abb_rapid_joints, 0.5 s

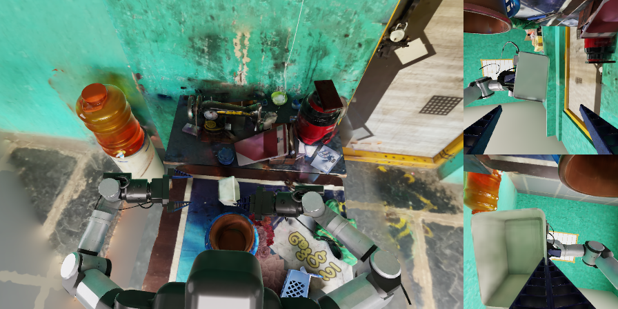R joints -52 -72 50 -103 -148 41 -1, 388 -35 271, 13 91 -38, -98 7 -17, 2. L joints -34 57 -12 -80 135 74 -10, 431 138 288, 15 -96 -24, 99 15 0, 103. Camera 25 -50 1274, 50 3 -87, 4 -100 -1
T_ROB_R: MoveAbsJ [-52.4,-72.1,50.2,-102.9,-148.4,41.0,-0.6], vmax, fine, tool0;
T_ROB_R: g_MoveTo 2.4;
T_ROB_L: MoveAbsJ [-34.3,57.4,-12.4,-79.6,134.8,73.6,-10.3], vmax, fine, tool0;
T_ROB_L: g_MoveTo 102.9;

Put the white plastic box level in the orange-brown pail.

T_ROB_R: MoveAbsJ [-63.6,-74.8,53.8,-103.2,-137.5,50.4,-0.5], vmax, fine, tool0;
T_ROB_R: g_MoveTo 0.0;
T_ROB_L: MoveAbsJ [-31.9,58.3,-11.2,-82.0,135.0,72.2,-10.7], vmax, fine, tool0;
T_ROB_L: g_MoveTo 103.4;
